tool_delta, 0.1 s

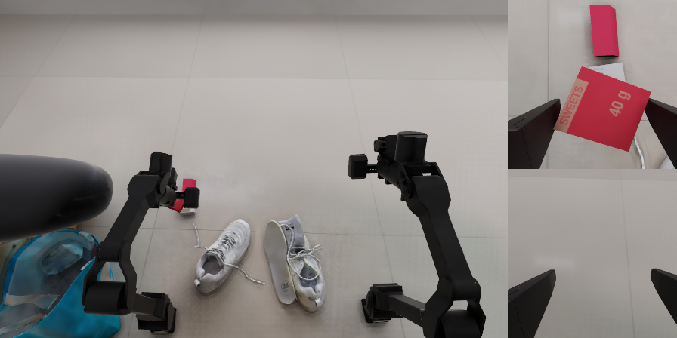R 328 669 459, -3 64 77, 100 0 5, 86. L -273 828 408, -4 95 31, 100 4 -1, 72. Camera 954, -1 84 54, 100 2 0

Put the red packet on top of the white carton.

L508513550499494504494
